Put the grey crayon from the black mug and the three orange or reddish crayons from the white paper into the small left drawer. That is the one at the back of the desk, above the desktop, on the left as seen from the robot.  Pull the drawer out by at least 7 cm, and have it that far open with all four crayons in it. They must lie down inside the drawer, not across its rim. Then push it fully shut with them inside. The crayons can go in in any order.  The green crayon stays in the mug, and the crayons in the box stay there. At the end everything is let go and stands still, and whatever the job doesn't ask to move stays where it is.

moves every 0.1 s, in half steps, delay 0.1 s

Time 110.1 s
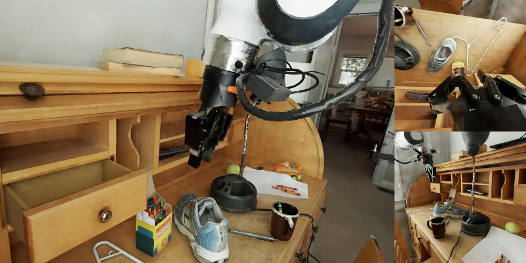C515 R508544356484599505447496416041e619437307

R689520618515500495523
R685522619515500495515
R681522621512500497507
R675524622514502497500
R673526622514502499500
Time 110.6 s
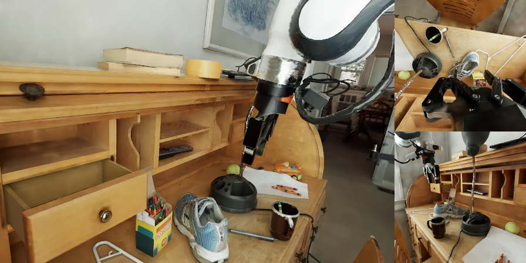C515 R538548376489599507448500414069e626435298

R668528624514504499500
R664528623516504498500
R662528625516504498500
R660530627517502496500
R656540630517500496500
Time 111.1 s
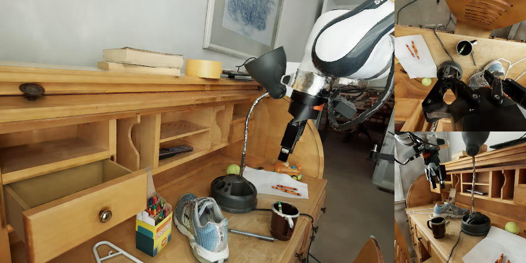C515 R565552397489599512447504415069e629435301

R649550636514498497500
R639566639512494501500
R626578645510490503500
R607592652507486507500
R591604656505482511500
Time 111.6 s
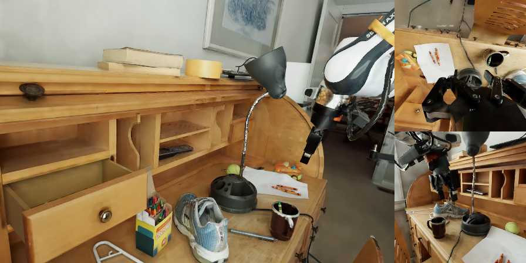C515 R589561419488598516449508414069e631437316

R573616658503478514500
R562626661502476516500
R554626658502476518500
R549624654502476518500
R539606633502480516500
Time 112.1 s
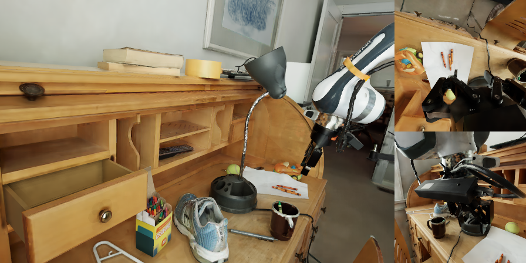C515 R601581443478597511462502407069e634448343

R531586612501482514500
R522556583501488512500
R518530560501492508500
R516510540504496504500
R516500524
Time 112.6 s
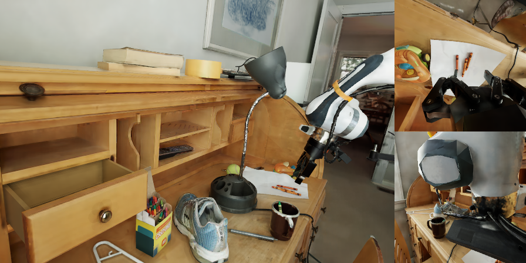C515 R604596458469595508471498404069e640464361

R517494516
R519494510
R523496508
R525498507
R523498506
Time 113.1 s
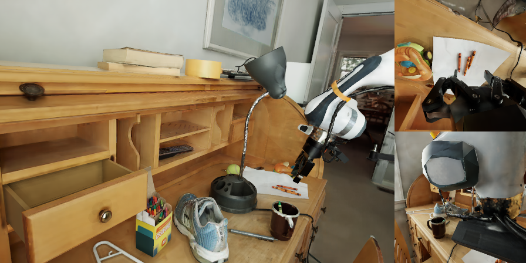C515 R603596460469595508472499404069e640465362

R516498504
R506498503
hold
hold
hold
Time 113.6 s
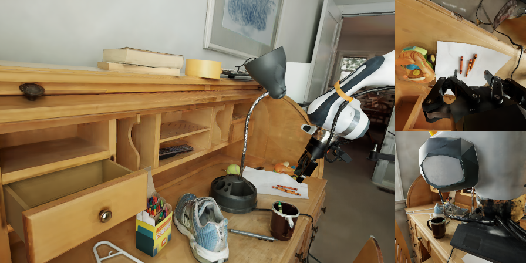C515 R606596460469595509472500404069e641465362

hold
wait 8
R498510504499504494492
R491520505497506490492
R479538512494512479494
R466554519491516473500
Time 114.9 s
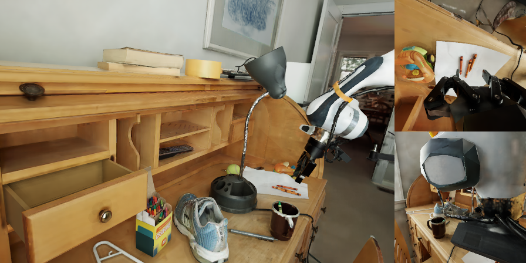C515 R605596460472595508471500404060e640465362

R464562520491514473500
R468566521490512475500
R482558516492508481500
R499548514491506487500
R507536511493504493500
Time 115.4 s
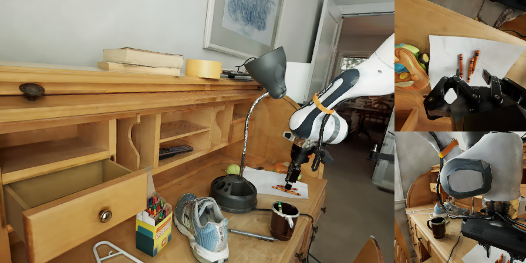C515 R599605462486599506465501406060e629471366

R509526509494504495500
R507518507496504498500
R504512504
R500508502
R500506502
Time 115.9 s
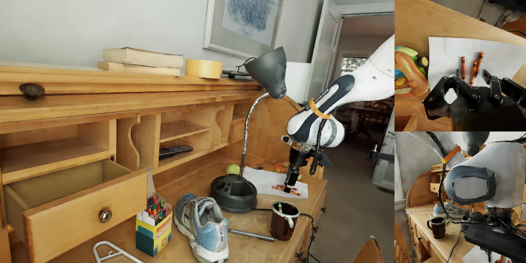C515 R600609463488599506464501407060e628474368

R500508500
R500508500
R500508500496500498460
R500506500496500498460
R500502500498500498460
R500500500500500500460
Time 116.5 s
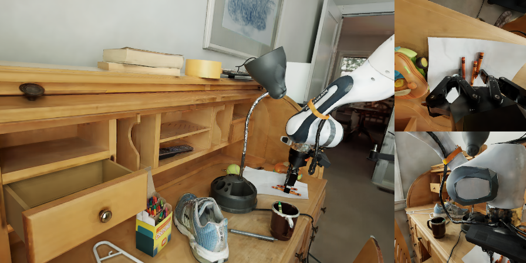C515 R600609463489599504464500407045e628475368

R502502498500500500460
R502502496500500500468
R502504496500500500477
R500504496500500500481
R500502496500500500481
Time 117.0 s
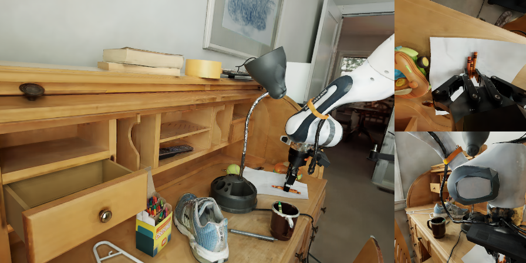C515 R600609464489599505463500407019e628475368

R500502496500500500481
R500502496
R500502496
R500502496
R500502496
R500488496
R502474496
R513448489503500510490
R522424480506500519490
R531404473511500529490
R535392471515500536490
R531404473515498530490
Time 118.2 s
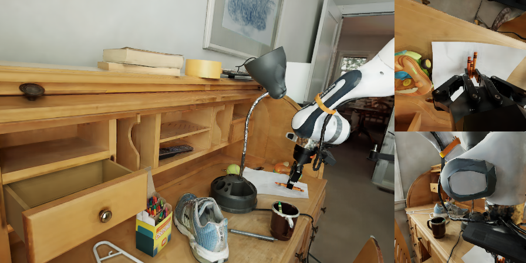C515 R603602462480598506462498407019e634470366

R523420474514498523490
R506444481511498515490
R493460485509498509490
R489470493507498507490
R488474497508498505490
